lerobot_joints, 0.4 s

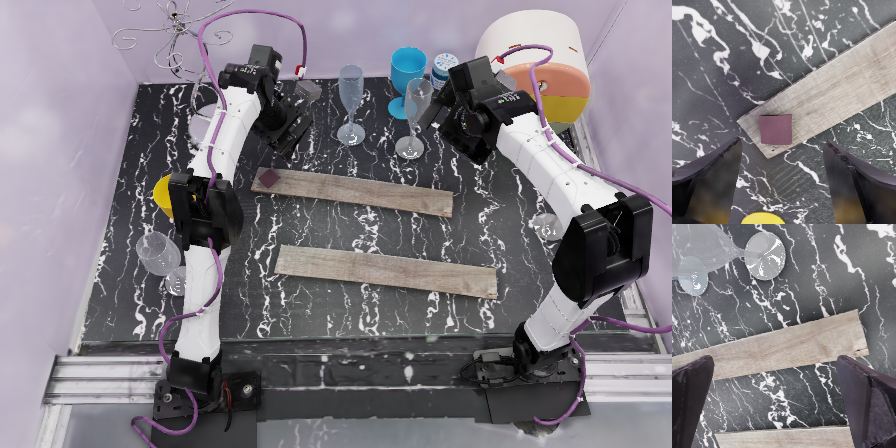R joints 16 95 86 -44 12 52, 415 -197 191, 62 -6 -78, -52 -78 -35, 91. L joints -17 142 144 -73 10 31, 495 143 103, 25 -26 -93, -75 -66 -1, 63. Camera -174 47 962, 47 -1 -88, -8 -100 -3
{"right_j1.pos": 15.5, "right_j2.pos": 95.5, "right_j3.pos": 86.2, "right_j4.pos": -43.9, "right_j5.pos": 12.0, "right_j6.pos": 51.6, "right_grip.pos": 100, "left_j1.pos": -17.1, "left_j2.pos": 142.1, "left_j3.pos": 143.8, "left_j4.pos": -72.8, "left_j5.pos": 10.0, "left_j6.pos": 30.6, "left_grip.pos": 69}

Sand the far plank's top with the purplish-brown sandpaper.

{"right_j1.pos": 14.0, "right_j2.pos": 100.2, "right_j3.pos": 89.4, "right_j4.pos": -55.3, "right_j5.pos": 10.7, "right_j6.pos": 71.7, "right_grip.pos": 100, "left_j1.pos": -16.2, "left_j2.pos": 148.3, "left_j3.pos": 143.1, "left_j4.pos": -74.2, "left_j5.pos": 6.9, "left_j6.pos": 32.5, "left_grip.pos": 58}
